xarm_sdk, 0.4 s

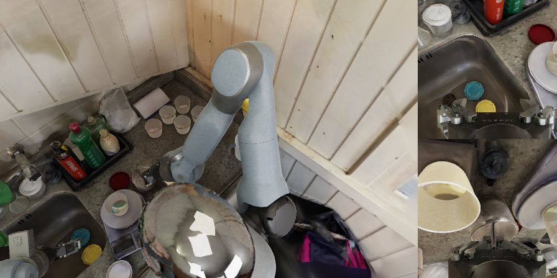R 439 -100 273, 65 25 -72, -17 97 19, 7. L 413 219 293, 40 -27 -87, -56 -83 0, 94. Camera -56 53 1200, 38 -40 -83, -72 -70 0
right.set_servo_cartesian([438.5, -99.6, 273.4, 165.5, 42.3, -179.7])
right.set_gripper_position(55)
left.set_servo_cartesian([412.9, 218.9, 293.1, -180.0, -29.2, -33.9])
left.set_gripper_position(775)

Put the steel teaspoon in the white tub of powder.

right.set_servo_cartesian([435.9, -99.3, 270.4, 165.5, 42.1, -179.6])
right.set_gripper_position(0)
left.set_servo_cartesian([413.0, 218.7, 293.2, -180.0, -29.2, -34.0])
left.set_gripper_position(780)
